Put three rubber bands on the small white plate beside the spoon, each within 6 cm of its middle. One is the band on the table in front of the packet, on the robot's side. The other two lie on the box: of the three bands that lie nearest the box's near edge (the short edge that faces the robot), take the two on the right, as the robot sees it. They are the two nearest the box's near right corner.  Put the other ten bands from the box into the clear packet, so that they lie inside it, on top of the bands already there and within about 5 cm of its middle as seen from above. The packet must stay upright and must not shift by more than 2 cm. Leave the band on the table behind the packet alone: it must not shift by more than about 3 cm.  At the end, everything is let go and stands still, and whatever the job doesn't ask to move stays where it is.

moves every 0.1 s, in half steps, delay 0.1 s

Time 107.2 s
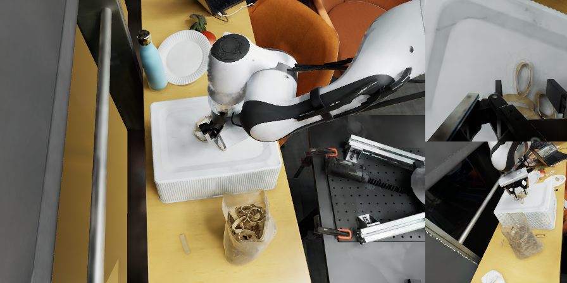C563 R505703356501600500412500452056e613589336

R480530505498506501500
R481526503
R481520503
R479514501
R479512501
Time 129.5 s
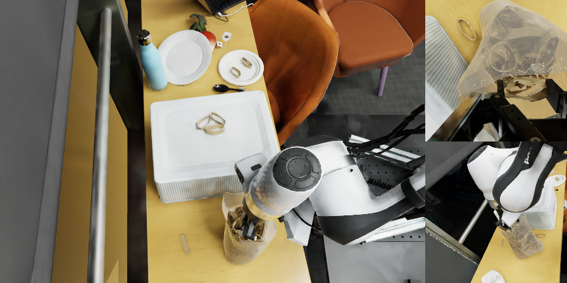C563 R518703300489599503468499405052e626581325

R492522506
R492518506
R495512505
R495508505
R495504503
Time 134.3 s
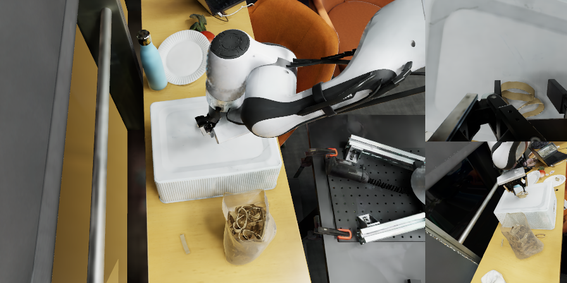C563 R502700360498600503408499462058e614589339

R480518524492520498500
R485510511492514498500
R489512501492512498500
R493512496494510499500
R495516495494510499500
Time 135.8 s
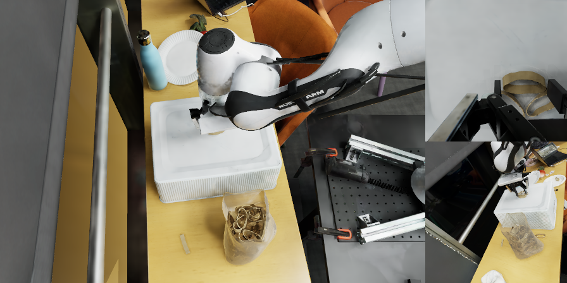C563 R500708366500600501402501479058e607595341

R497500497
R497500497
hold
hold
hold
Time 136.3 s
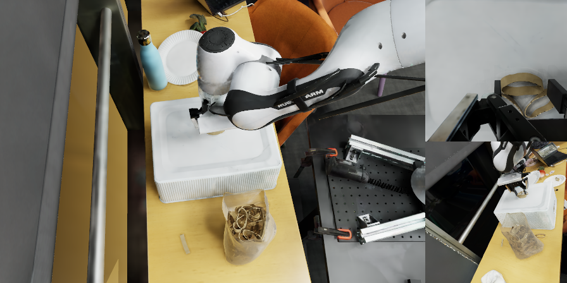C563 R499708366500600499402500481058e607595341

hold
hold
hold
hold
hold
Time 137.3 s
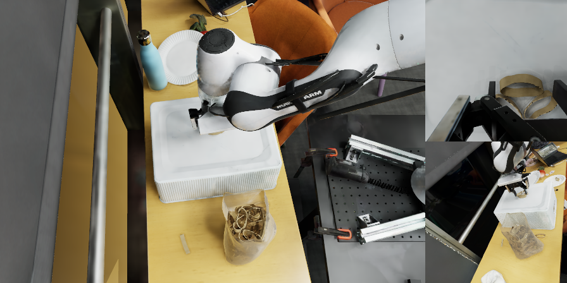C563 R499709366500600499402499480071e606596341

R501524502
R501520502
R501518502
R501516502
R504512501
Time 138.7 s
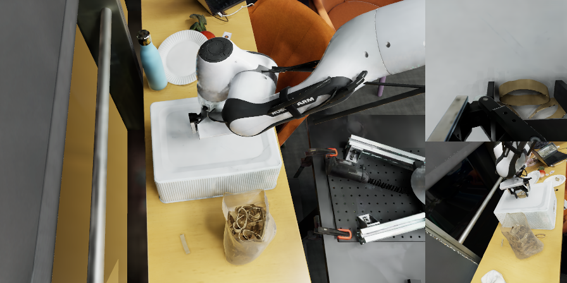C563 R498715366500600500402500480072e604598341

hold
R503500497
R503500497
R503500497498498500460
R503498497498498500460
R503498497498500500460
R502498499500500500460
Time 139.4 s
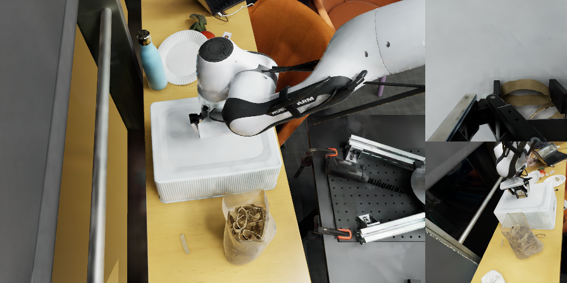C563 R499715366500600499402500479058e604598341

R502474499500500500460
R502452499500500500460
R506430485499496498460
R511414474499492496490
R519418449496482493490
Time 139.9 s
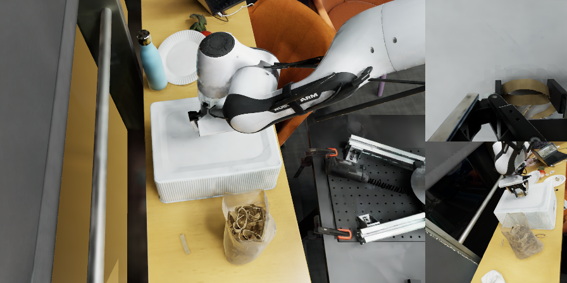C563 R498710365498600499402498478056e606596341

R524428432494472490490
R523452442496476491490
R524462438496474491490
R527468433496472491490
R527474443496476491490
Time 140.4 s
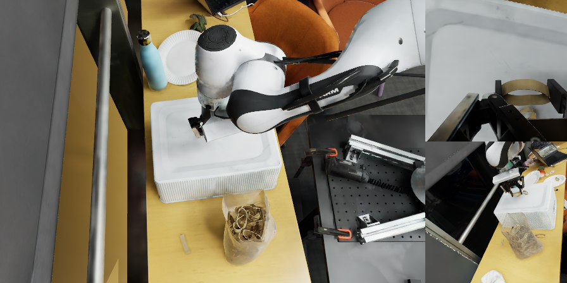C563 R500699354501600495407499464056e611592339

R530468438496474491490
R532464432495470488490
R529468443496476491490
R528464437496474491490
R530462431494470490490
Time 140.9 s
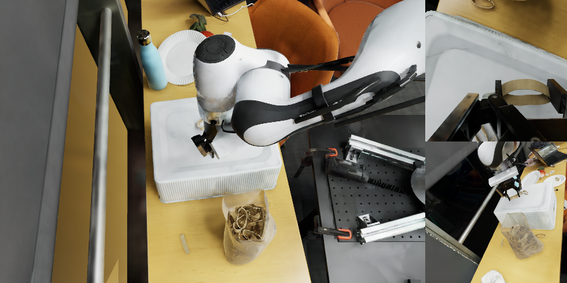C563 R503695341505600492415500448056e613590337

R527468443496476491490
R526466437496474491490
R526464432494472490490
R521470443496476491490
R520470437496474491490
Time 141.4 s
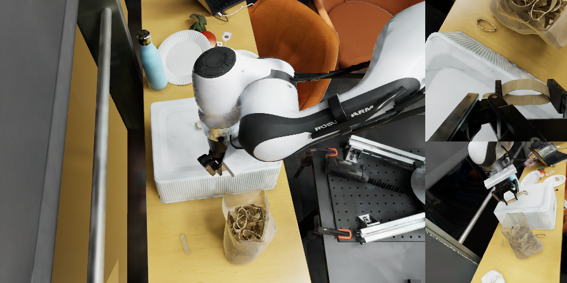C563 R507690328511599489425501433056e615588334

R520472431494470490490
R517478442496476493490
R516482436496474493490
R518486430494472490490
R517488442496476491490
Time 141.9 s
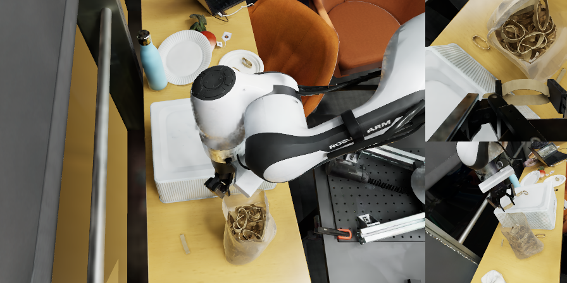C563 R510687314515598488438500421056e615588332

R517500440496476491490
R522516439496476491490
R528542447498482493490
R531562458500490494490
R525560475501496496490
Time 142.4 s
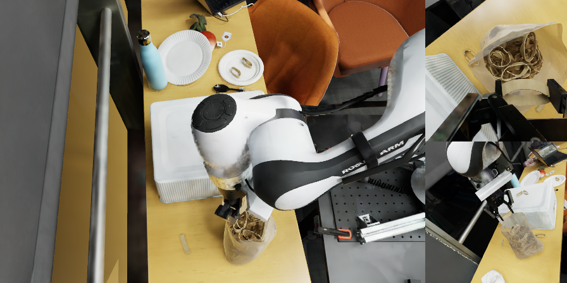C563 R515689302520597487451499413056e615588329

R520560487
R515552491
R512546493
R510540492
R505530495
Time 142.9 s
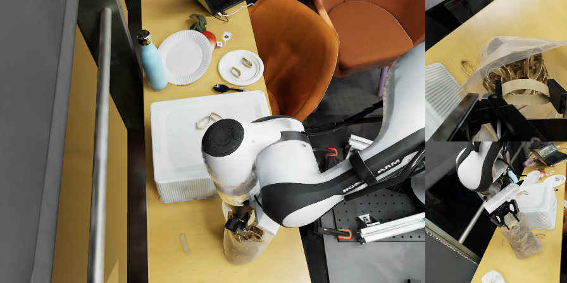C563 R520699299522597488453500412056e615588328

R503524495
R501522496
R501522496
R501522496
R501522496
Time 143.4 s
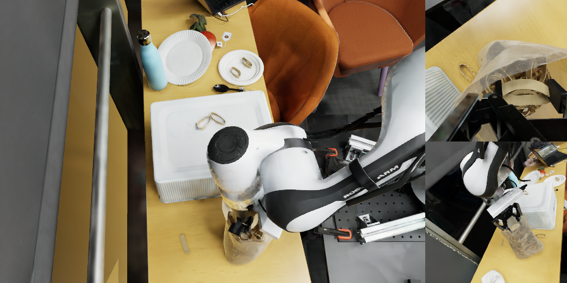C563 R522703298522597488453500412056e615588328

R500522494
R497518495
R495512497
R492508498
R492506498
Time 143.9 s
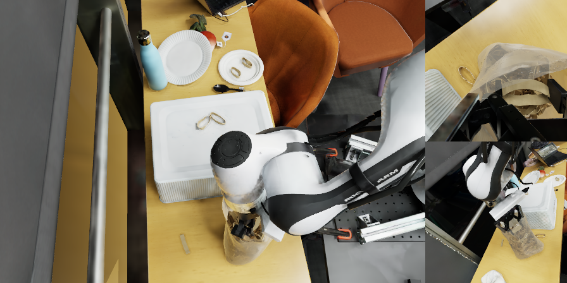C563 R524706297522597488453500412056e615588328

R492506498
R492506498
R492506500
R494506500
R494504500
R493500502
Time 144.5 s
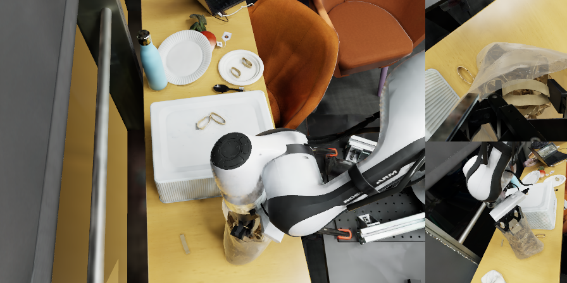C563 R523706297522597488453499412056e615588327

R494498500
R494496500
R496498499
hold
hold
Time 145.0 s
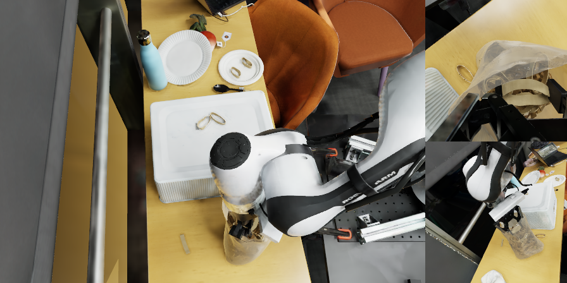C563 R522706297521597488452499412056e614589327

hold
hold
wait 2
R502498500500500498514
R502498500500500498506
R494476507500500498506
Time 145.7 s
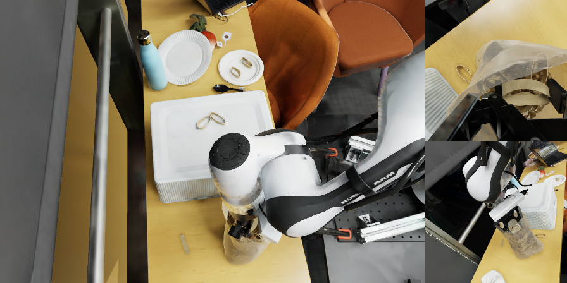C563 R522707297521597488452500412059e614589327

R484454513
R468422521
R458400528
R455400540500496500500
R456408553500490502500
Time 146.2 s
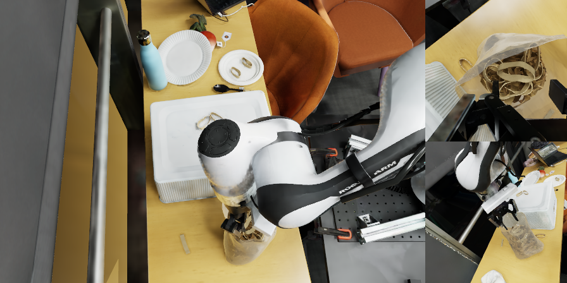C563 R517696299522597488451500413062e614589328

R461438571499474504500
R463462588499458506500
R475486572501462504500
R476502577501458504500
R475510582500454506500
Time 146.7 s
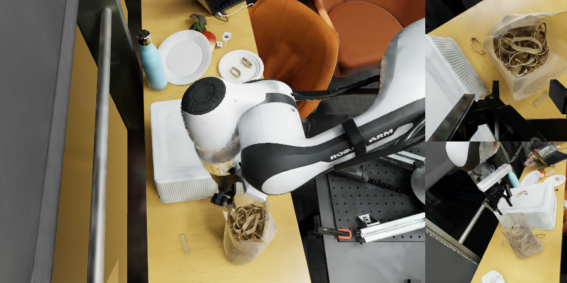C563 R511685310520597489463497407062e613589331

R479510573502460507500
R477512581502458507500
R473514588502452509500
R475512574502458509500
R470518579501456511500
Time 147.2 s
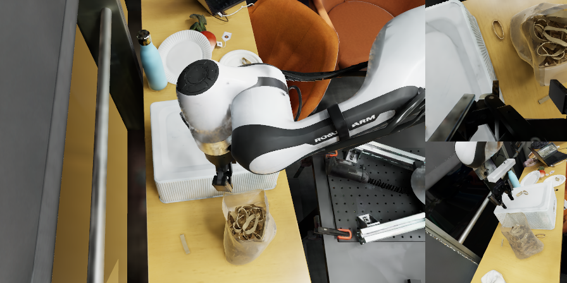C563 R508687323520598492486495401062e611591334

R464524586501452513500
R469522573501458511500
R467524580501456511500
R464526586501452513500
R467522572501458511500
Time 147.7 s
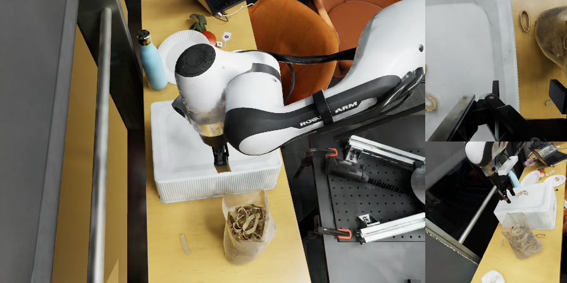C563 R504690336517598495509494401062e609593337

R466524578501456511500
R464526584501452513500
R467522572501458513500
R466524578501456513500
R464524584501452513500
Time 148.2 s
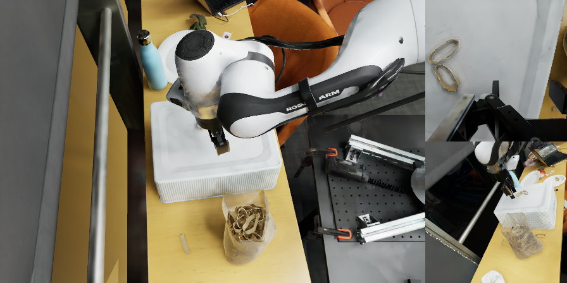C563 R500694349513599497532493406062e607595341

R468520570501458511500
R466522576501456511500
R464522577501454513500
R466520568501458513500
R467522564501460511500
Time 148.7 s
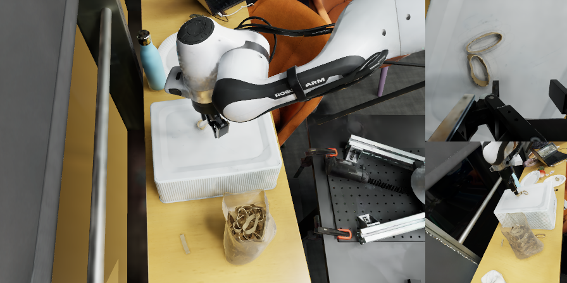C563 R496698362509600499554494416062e605598346

R470520554501462511500
R469520548501464511500
R473518543501468511500
R478510531502476509500
R482512522502478509500
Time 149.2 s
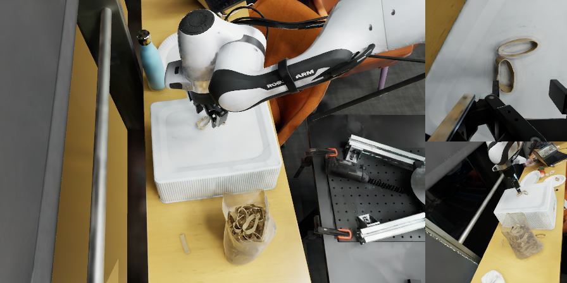C563 R493702371506600499567495426062e604601350

R483514516502478509500
R484516514502478507500
R486518515502478507500
R488520515502480507500
R486520515502480509500
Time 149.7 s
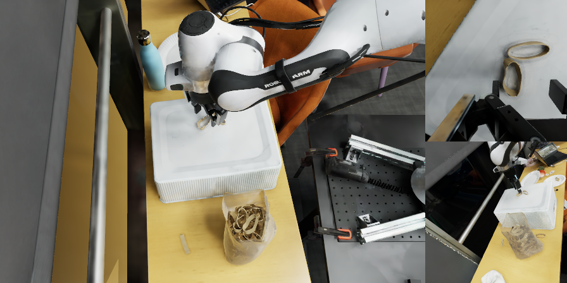C563 R492705372505600499573496432062e603602351

R488514515502482509500
R491508512502486507500
R493504511502488507500
R494500509502490507500
R494500509502490507500
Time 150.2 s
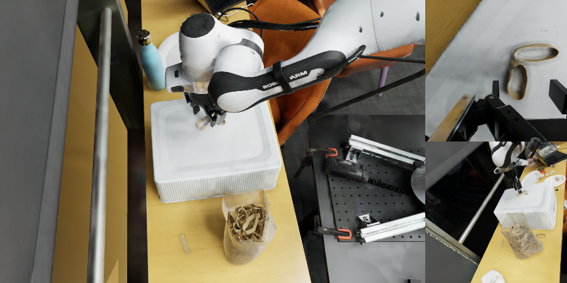C563 R491707373504600499576497435062e602603352

R494500509503490505500
R498502508501492504500
R501502504
hold
R504500499
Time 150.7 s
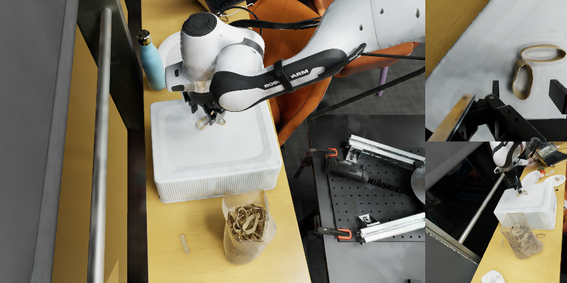C563 R490707374501600500579499438062e603603353

R503498497
R503496497
R502496499
R504496501
R504496501
R504496501
R504498501502502499481
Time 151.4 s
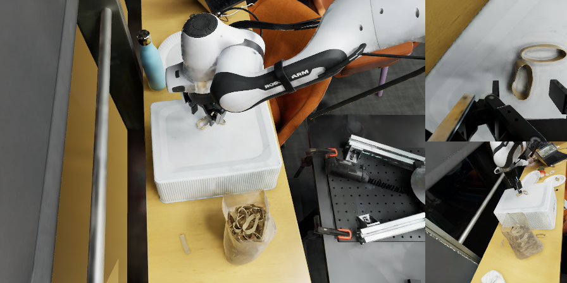C563 R490708374501600500579499439062e603603353

R502500499500502498481
R502512499500502498483
R502520499500502498493
R500526498
R498528501
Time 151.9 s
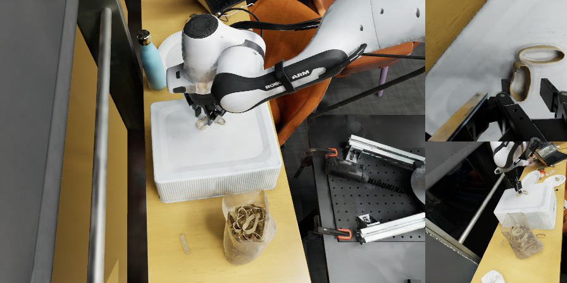C563 R491708374501600500579499439043e603603353

R495528503
R493530504
R491532504
R490530506
R488524505
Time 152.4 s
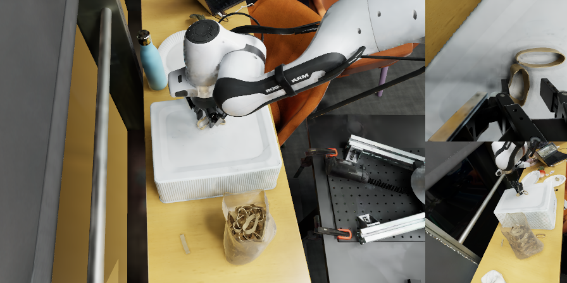C563 R492711373502600500579498439043e603603353

R488518505
R488514505
R488512505
R488512505
R488512505
R489508503
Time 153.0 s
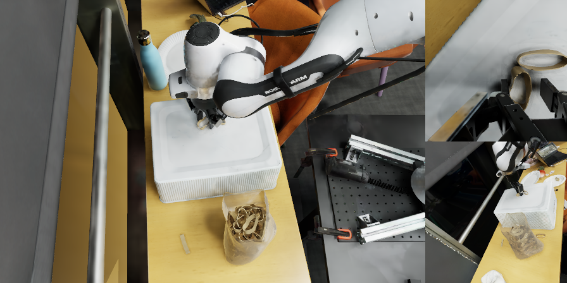C563 R492713373502600500579498439043e602604354

R489504501
R490500499
R494498499
hold
hold
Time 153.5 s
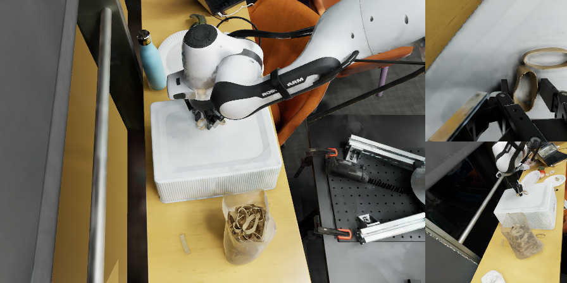C563 R490714374501600500579499438043e601605354

hold
R504500501
R504500501
R504500499
R504500499
R504500499
R504500499
R504500499
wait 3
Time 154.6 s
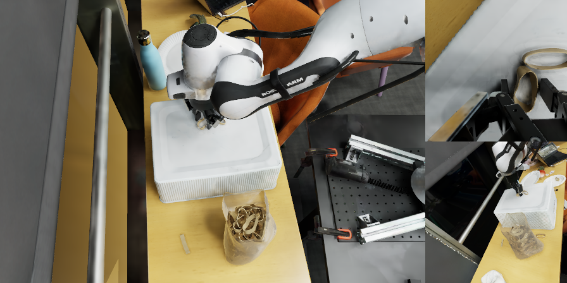C563 R491714374502600500579499438043e601606354

hold
R500498500500500500460
R500498500500500500460
R500498500500500500460
R500496500500500500469
R500474498500500500472
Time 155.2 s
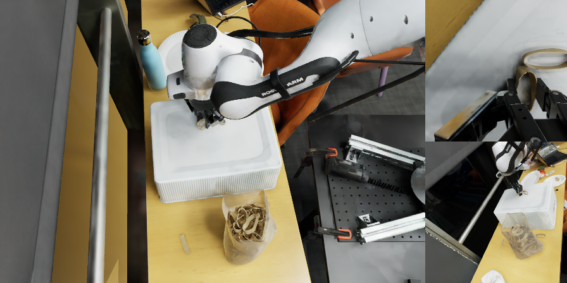C563 R491714374502600500579499438028e601605353

R501450496500500500472
R505430481500506500472
R512418462500512500490
R521428435500522498490
R528442414500530498490
